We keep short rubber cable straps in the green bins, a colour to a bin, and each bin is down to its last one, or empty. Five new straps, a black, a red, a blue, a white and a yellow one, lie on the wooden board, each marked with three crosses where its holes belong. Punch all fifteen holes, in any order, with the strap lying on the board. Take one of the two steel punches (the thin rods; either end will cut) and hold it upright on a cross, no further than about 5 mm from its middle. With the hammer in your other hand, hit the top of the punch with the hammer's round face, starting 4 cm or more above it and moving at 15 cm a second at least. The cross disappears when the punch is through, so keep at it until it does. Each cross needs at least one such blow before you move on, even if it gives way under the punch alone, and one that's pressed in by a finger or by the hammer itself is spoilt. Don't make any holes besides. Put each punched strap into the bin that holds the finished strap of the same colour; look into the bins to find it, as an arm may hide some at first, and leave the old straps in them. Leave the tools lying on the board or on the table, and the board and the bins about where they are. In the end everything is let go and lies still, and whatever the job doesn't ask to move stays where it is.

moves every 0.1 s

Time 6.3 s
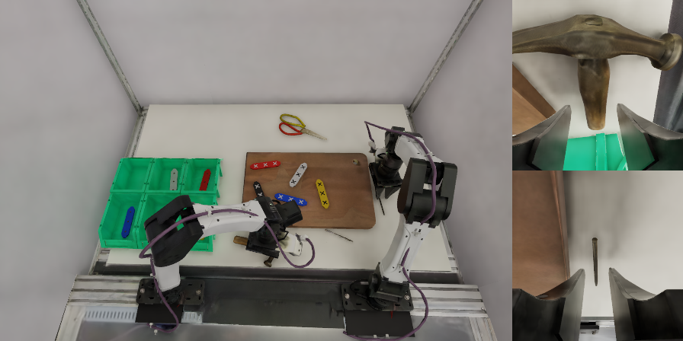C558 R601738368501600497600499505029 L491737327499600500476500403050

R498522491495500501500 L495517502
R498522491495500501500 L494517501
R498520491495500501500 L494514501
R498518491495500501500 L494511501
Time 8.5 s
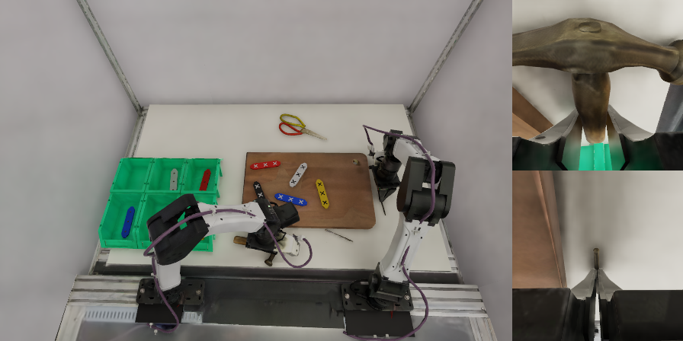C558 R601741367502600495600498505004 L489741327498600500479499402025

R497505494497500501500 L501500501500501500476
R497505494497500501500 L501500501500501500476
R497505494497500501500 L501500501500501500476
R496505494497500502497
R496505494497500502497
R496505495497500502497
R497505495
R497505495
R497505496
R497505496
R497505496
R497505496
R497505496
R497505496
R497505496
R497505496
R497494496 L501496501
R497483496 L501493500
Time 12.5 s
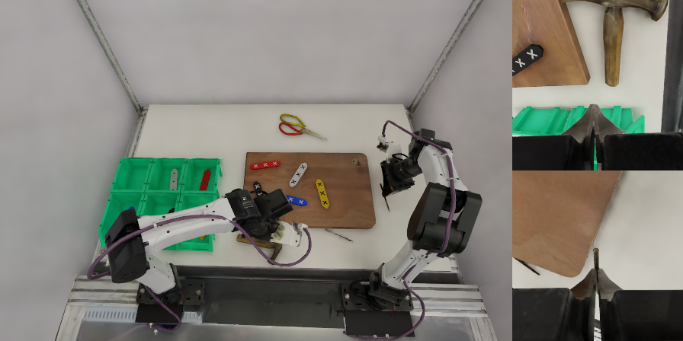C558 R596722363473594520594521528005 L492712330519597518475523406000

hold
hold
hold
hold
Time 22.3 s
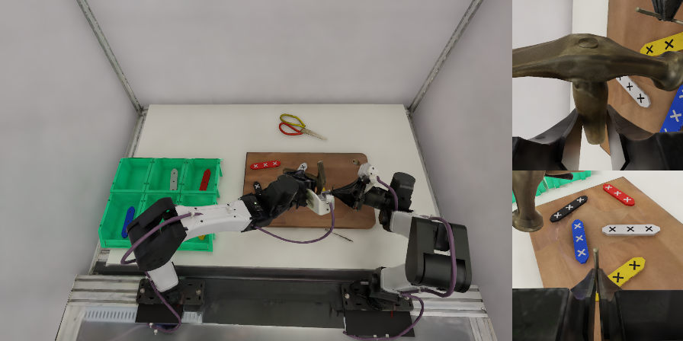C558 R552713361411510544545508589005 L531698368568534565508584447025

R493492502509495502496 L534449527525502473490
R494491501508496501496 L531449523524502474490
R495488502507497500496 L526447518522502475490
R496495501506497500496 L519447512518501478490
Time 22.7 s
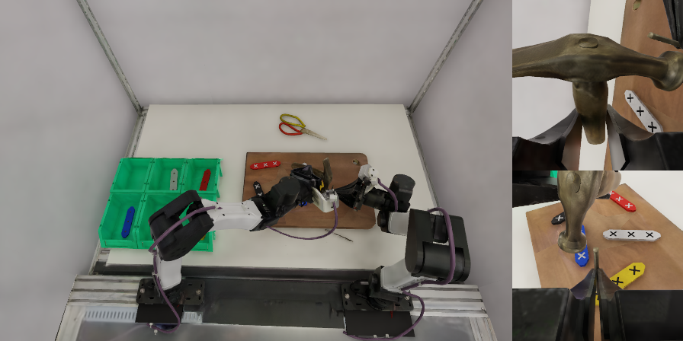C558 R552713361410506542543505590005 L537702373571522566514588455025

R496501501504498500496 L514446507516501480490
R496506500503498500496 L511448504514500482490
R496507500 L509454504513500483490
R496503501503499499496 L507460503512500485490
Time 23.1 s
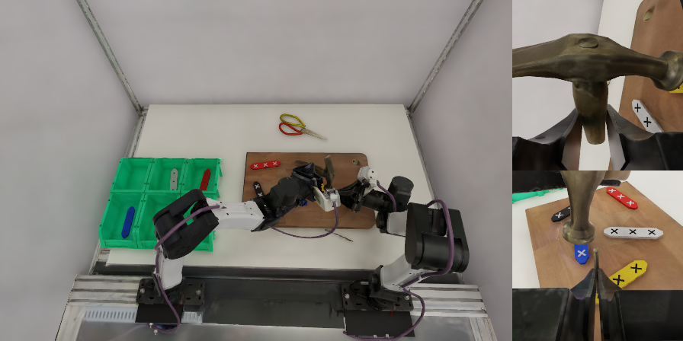C558 R552715361409506542542505591005 L539700374573515567519589459025

R496502501504499499496 L506465503511500487490
R496503501504499499496 L506467502510500488490
R497505501503499499496 L507465503510500487490
R497503501503499499496 L507462503510500487490
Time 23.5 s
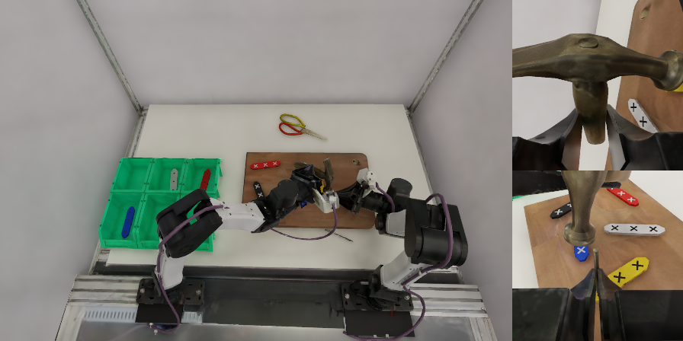C558 R552717361409506542542505591005 L539702374573515567519589459025

R497498502504499499496 L507460503510500487490
R497496502504499499496 L506458503510500487490
R496497502503499499496 L506457503510500487490
R496498501503499499496 L506457503510500487490
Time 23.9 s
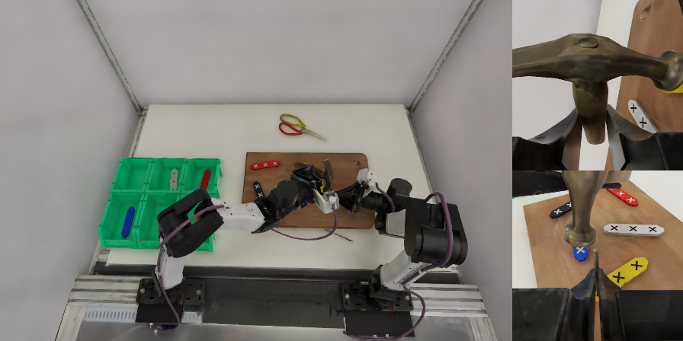C558 R552717361409506542542504591005 L539702374573515567519589459025

R496498501 L506459503510500487490
R497498501 L505463502508500489490
R498499501 L505468502507499490490
L504474502505499492490
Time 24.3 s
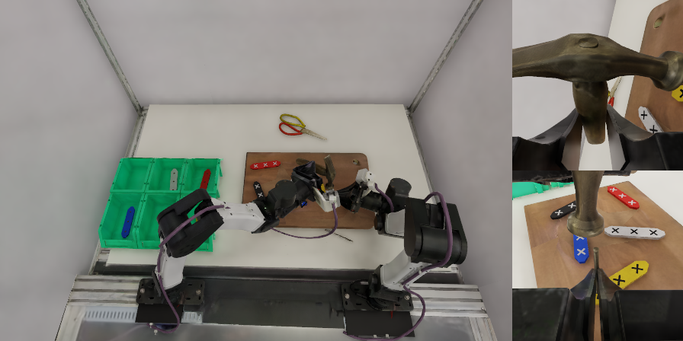C558 R551717361409505541541503591005 L540698375574508567524590464025

L504478501504499493490
L503484501502500495490
L501491501
hold
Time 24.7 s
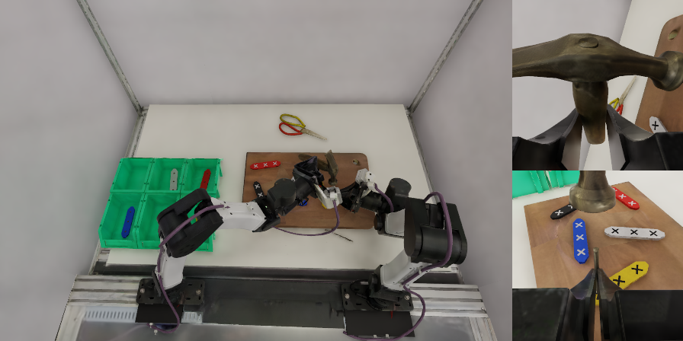C558 R551717361409505541541502591005 L541692375574500567529590467025

hold
hold
hold
hold
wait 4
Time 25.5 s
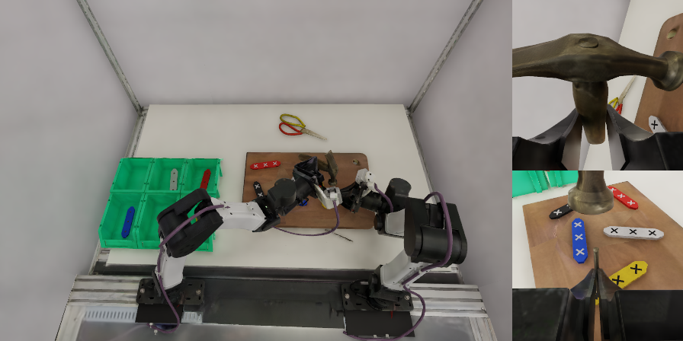C558 R551717361409506541541502591005 L541692375574501567529590467025

hold
hold
L500498499
L500497499
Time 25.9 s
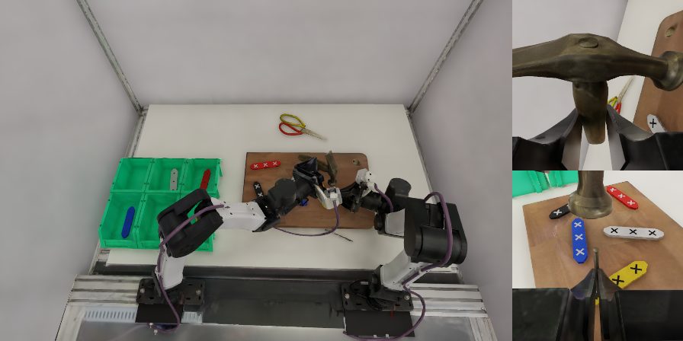C558 R551717361409506541541502591005 L541693375574502567528590467025

L500497499
R500505500 L500487502495500494490
R500510500499499500496 L500476505489500488490
R501513499498499500496 L501491503496500494490
R502512498498499501496 L502510500505500502490
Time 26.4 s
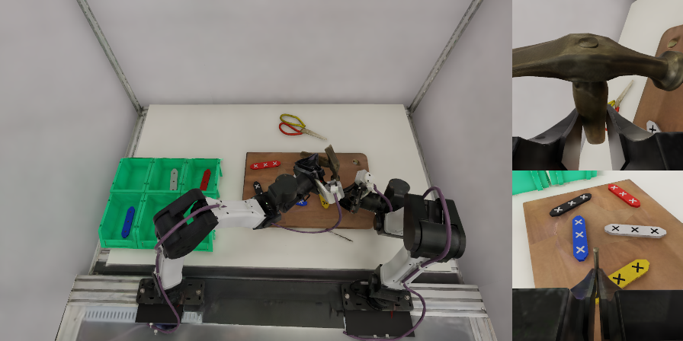C558 R551719361408505540540501592005 L541688376574500567535586462025

R503512498496500501496 L502536497514499512490
R505515497494501501496 L504556495519499519490
R505514497493502501496 L504572493521498524490
R504513497492502501496 L505577488522498527490
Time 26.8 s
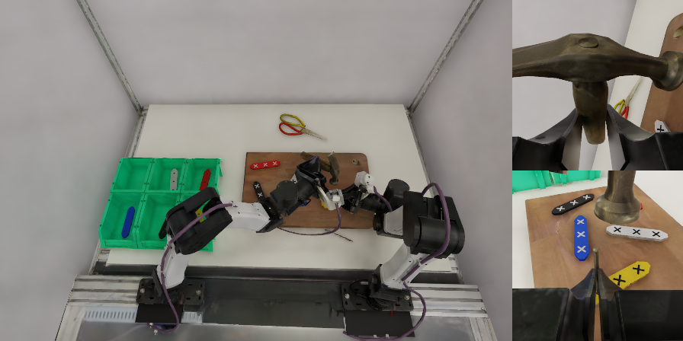C558 R550719361407504537537498593005 L543697376573498568524594476025

R503508498492502501496 L501541490512499516490
R502502499493503501496 L496502495503500504490
R502499500494503501497 L492489498495501499490
R501485501494503501496 L491473500488501494490
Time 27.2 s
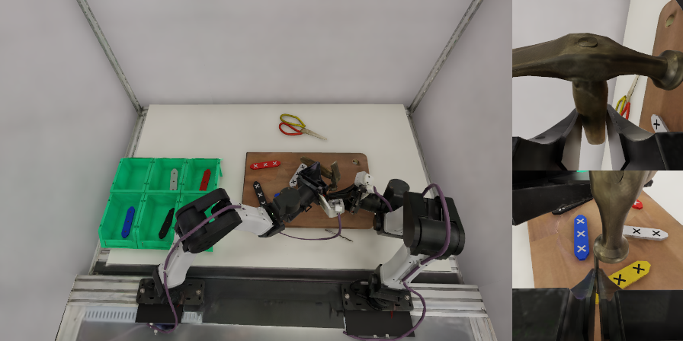C558 R550719361408505538538499592004 L544699375573498568520596481025

R500471502496502501497 L490460501483501488490
R499471511497502501496 L492472510485502491490
R498477519 L494488518489501495490
R497491522496501501496 L497508521493501500490
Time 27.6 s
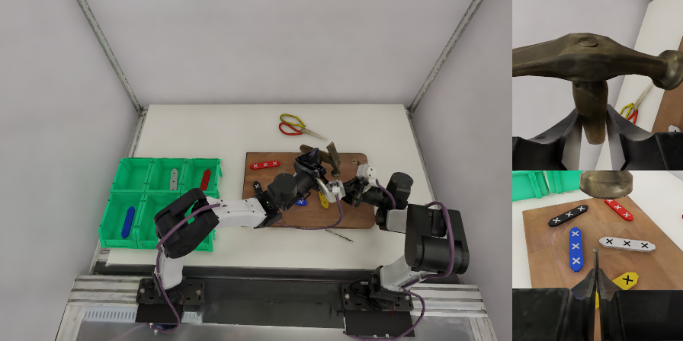C558 R550711363408505540539496592005 L541684377573494568533591473025

R498500515495501501496 L499525514493502504490
R499503512496501501496 L502531508494503506490
R500503510 L505530506496503505490
R499504511 L505529507497502504490
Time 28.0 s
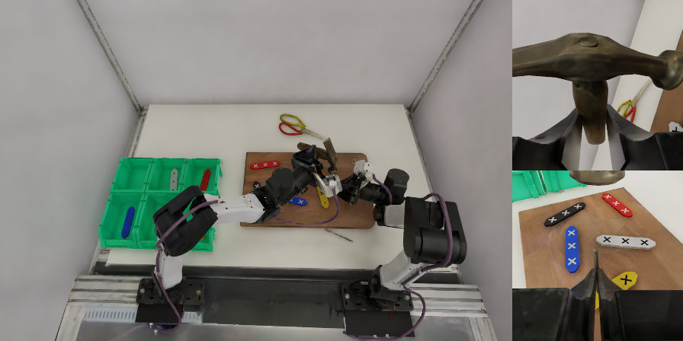C558 R550714366408506540540502592005 L540685381573497568532590469025

R499502512 L504530509498502504490
R499499512 L503530510498501503490
R500497513503501500496 L503528509498501503490
R500497512503501500496 L503525508
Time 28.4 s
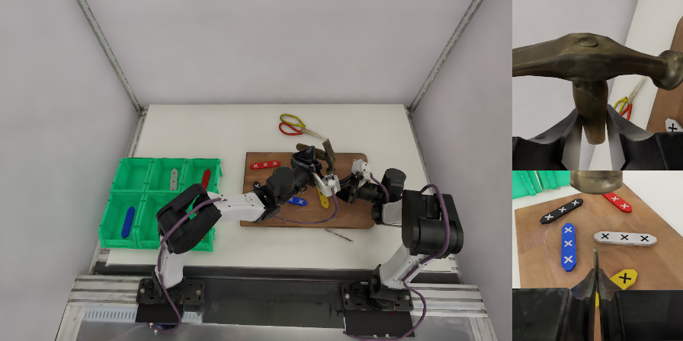C558 R549717368409507540540504591005 L539689383573500569530590468025

R500495510503501500496 L504520506
R500494508503500500496 L504516505
R500492507503500500496 L504515504
R501492507503500500496 L503514503
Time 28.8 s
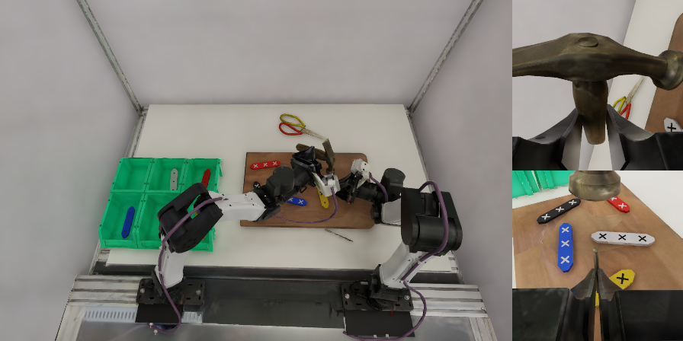C558 R549717369409507540541503591005 L540690384573501568529590467025

R501493506 L503514503
R501493506 L503515503
R501494505 L503514503
R500496503 L502510502
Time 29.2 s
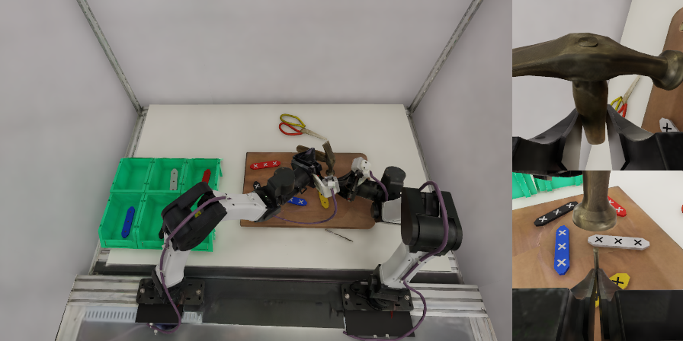C558 R549716370409506540541501591005 L540694384573502568528590467025

hold
L500495500
L500494499
L499496500
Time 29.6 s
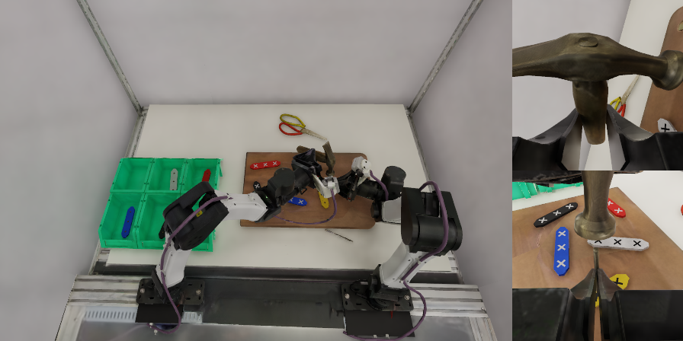C558 R549716370409506541541501591005 L540695384574502568528590467025

L499497500
L499498499
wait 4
R500508499 L497484501494500494490
R501515498 L495469503488501489490
R501515498 L495469503489501489490
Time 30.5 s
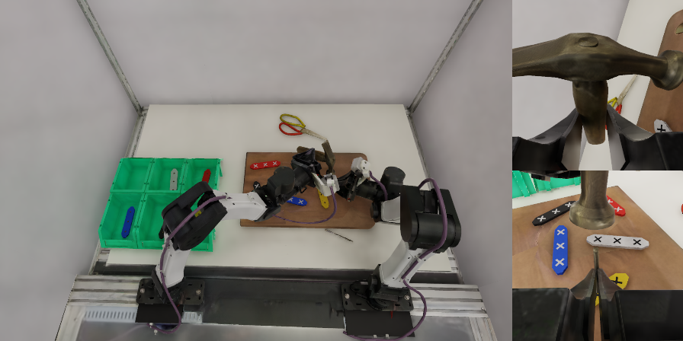C558 R549717371409506540541501591005 L540694384574502568531588463025

R502514496498500501496 L497485500499500497490
R502511495 L500510496509500507490
R504513493496501501496 L505540492515500516490
R505515492494501501496 L505558492519499522490
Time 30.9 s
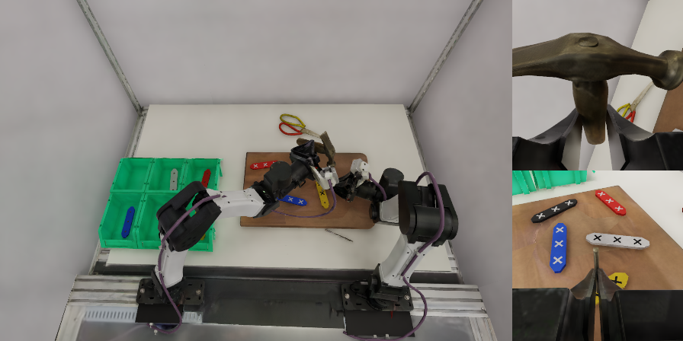C558 R549718371408504539539499592005 L539686386573495568536587467025

R505515492493501501496 L507572488520499526490
R503515492493501501496 L507574485521499528490
R503510493494501501496 L502535490512499516490
R502504493495501501496 L496497495503499504490
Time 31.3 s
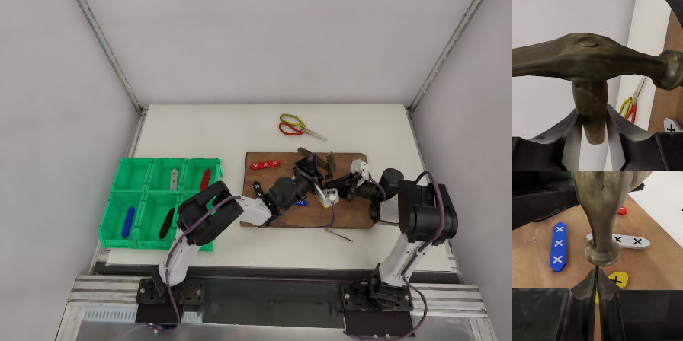C558 R549719371408504539539499592005 L542701384574497567520597483025

R501500494496501501496 L493490498493500501490
R500486495496501500496 L492473500487500495490
R499472495497501500496 L491457501482500489490
R498472505 L492465510485500490490
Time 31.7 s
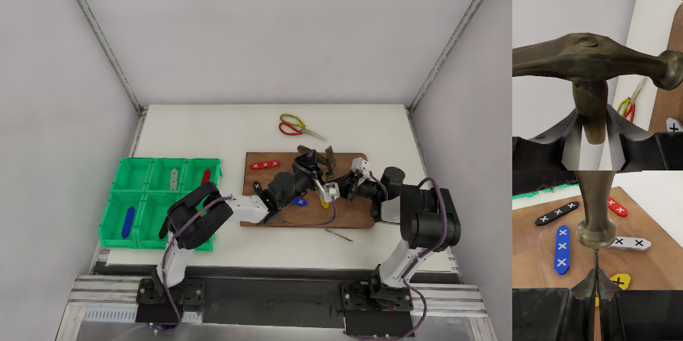C558 R549717370408505539539501592005 L541695384574499567523594476025

R499480515 L494478518489500494490
R498497519497501500496 L495498521492500499490
R498508512494502501496 L497517514493501504490
R499513508494502501496 L501525508494502505490
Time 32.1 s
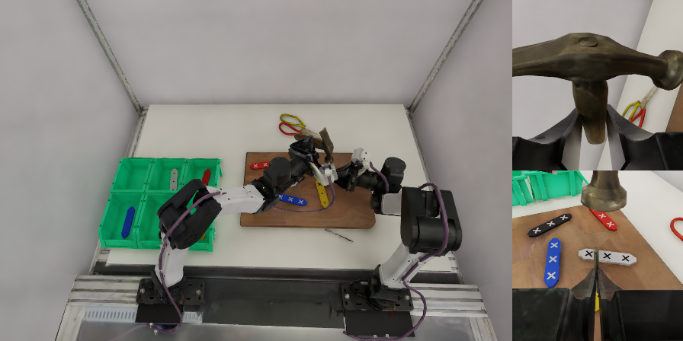C558 R548710376408504539539498592005 L538685390572496569533590471025

R499512506495501501496 L504525504495502505490
R500511507 L505525505496502504490
R500509507 L503526507496501504490
R500507507 L502527508497501504490
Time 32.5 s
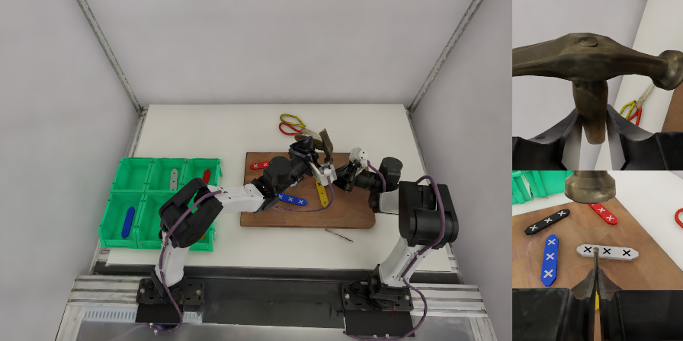C558 R548714377408505540540502592005 L538688391573498568532590469025

R499506507 L502525508497501504490
R499506507 L502522507498501503490
R500504505 L503518505
R500502503 L503514503
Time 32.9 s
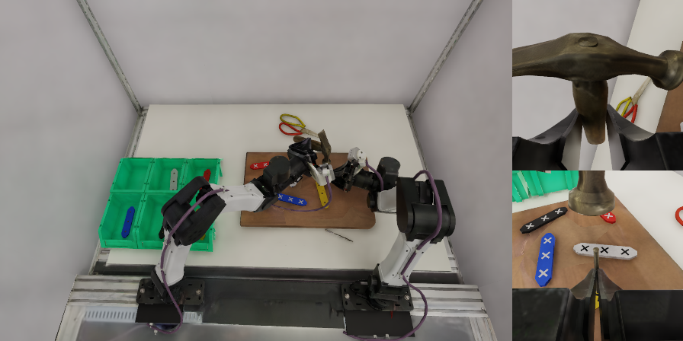C558 R548716379408505539539502592005 L538692393573500568530590468025

L504511502
L504509502
L503509502
L503509502
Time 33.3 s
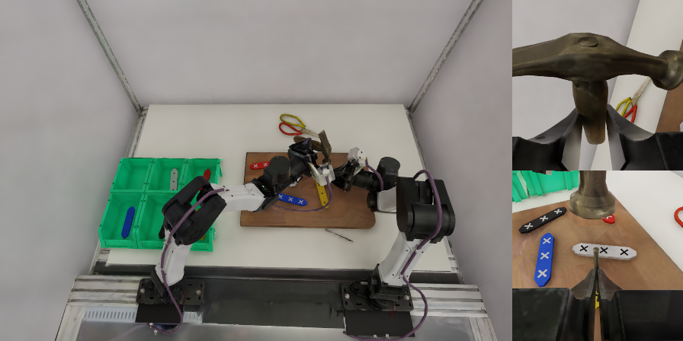C558 R548716379408505539540502592005 L538692393574500568530590467025

L502509502
L501507501
L501502501
L500498501
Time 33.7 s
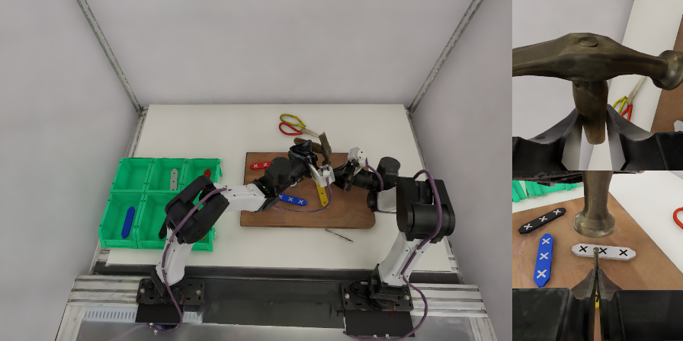C558 R548716379408505540540501592005 L539695393574502567529590466025

L500497500
hold
hold
hold
R502507500 L498485501494500495490
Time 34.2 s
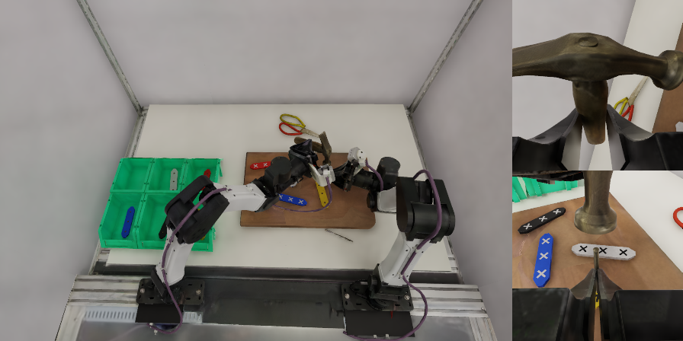C558 R548716379408505540540501592004 L539694393574501567529590466025

R502513499500501500496 L497470503489500489490
R502513499 L497470503489500490490
R503512498499501500496 L497486499498500498490
R504511496497501500496 L498506494508500507490
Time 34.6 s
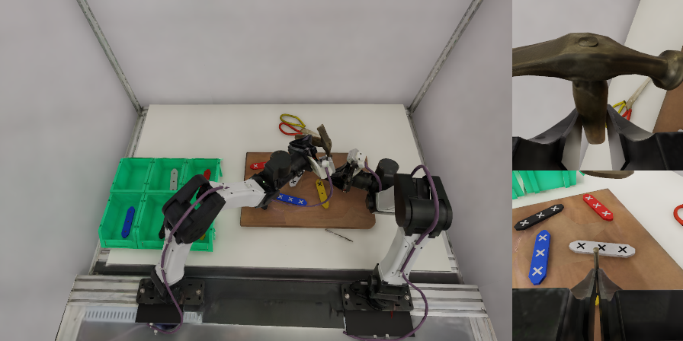C558 R548718380408505540540500592005 L539690395573500568535585461025

R505513495496501500496 L502527490515500514490
R507515494495501500496 L503542489520500519490
R505515493494501500496 L504559487521499523490
R504515493494501500496 L506566484521499526490
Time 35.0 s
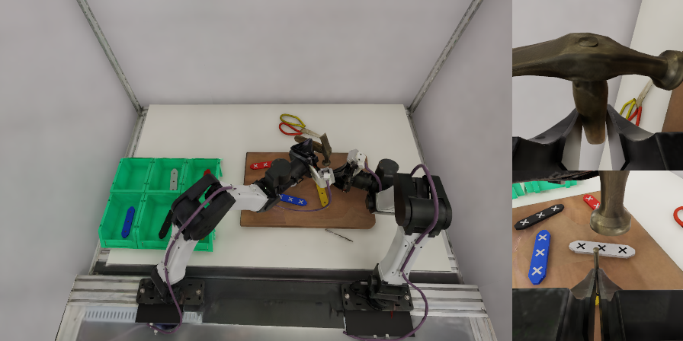C558 R548718380408504539539500592005 L540699395574498567524594476025

R503510494495501500496 L502532487511499516490
R503504495496501500496 L497494492502499504490
R502500495497501500497 L494490495492500502490
R501486496 L492473497485500496490
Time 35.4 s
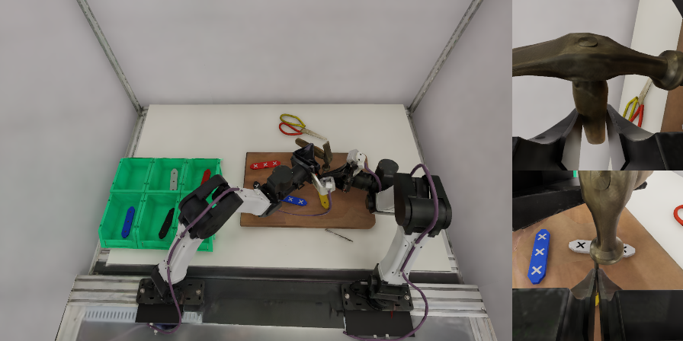C558 R548719380408505540540500592004 L541701394574498567520596481025

R499472497498501500496 L490456499481500490490
R493470506 L485456507484500490490
R488473518501500500496 L479462518490499492490
R480487527 L474481526494498496490
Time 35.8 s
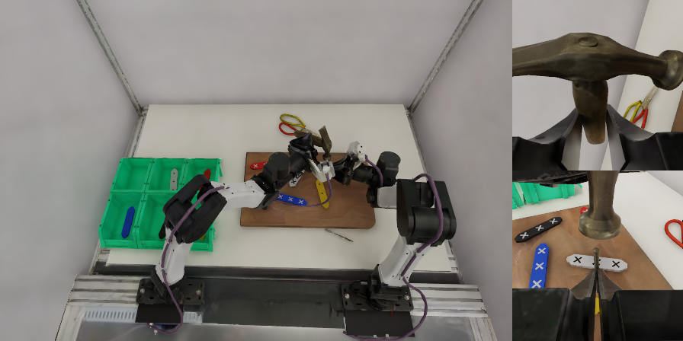C558 R545710383408503539539497592005 L537688397573496568531591472025

R477501528496499500496 L472502529494498501490
R485509520494500500496 L482509517494499503490
R488510518494501500496 L488507513496501503490
R491507516496501500496 L492505510497501502490
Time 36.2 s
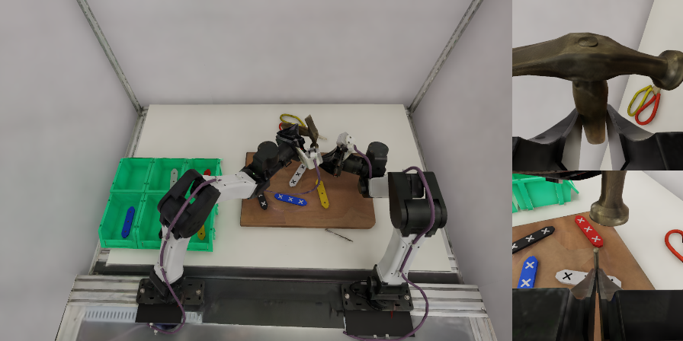C558 R540711390407504538538498593005 L529689405570499571532590471025

R489504518 L492504511497502501490
R490504514 L494505509497502501490
R493507510497501500496 L493510510497501502490
R496509507497501500496 L495514508497500502490
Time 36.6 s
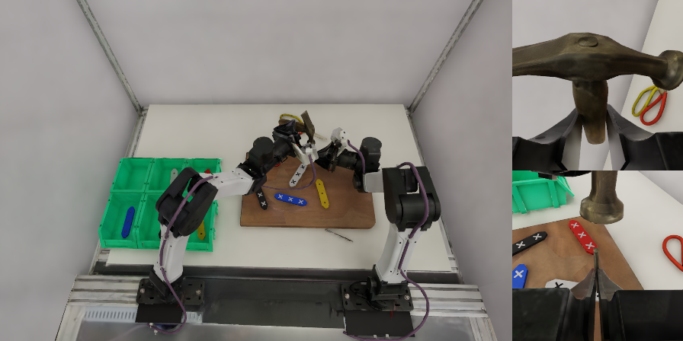C558 R536711394407504537537498593004 L526688409571498571532590471025

R497511506497501500496 L498517505497501502490
R497510506 L499518504497501502490
R497508506 L498515504498501502490
R496505506 L497512504
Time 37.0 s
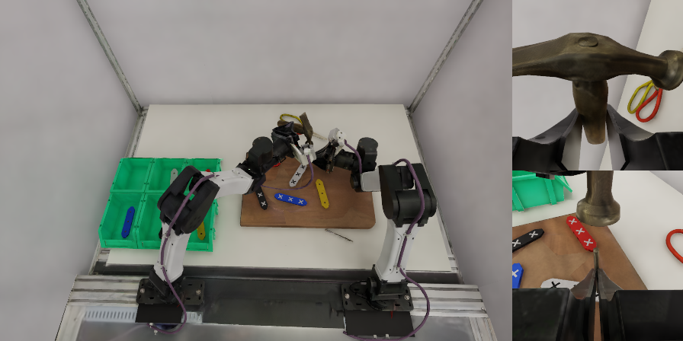C558 R535715396407505537538501593005 L525692410571500570531590469025

R497504506501500500496 L497510504
R498502504 L499508502
R499500503 L500507501
R500498502 L500505500
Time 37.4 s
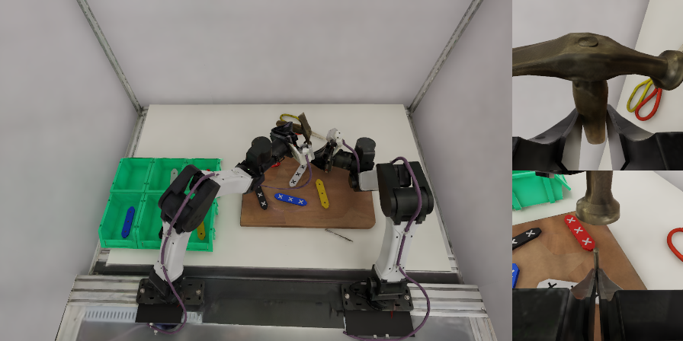C558 R534716397407506537537501593005 L525693411571501570530590469025

R500498502 L500504499
R500498501 L500504499
L500504499
L500504500
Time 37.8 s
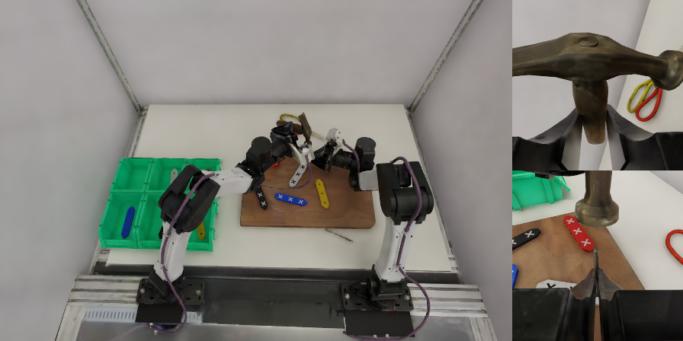C558 R534716397407505537537501593005 L525693411571500570531590469025

L500504500
L500504500
L500504500
L500503499
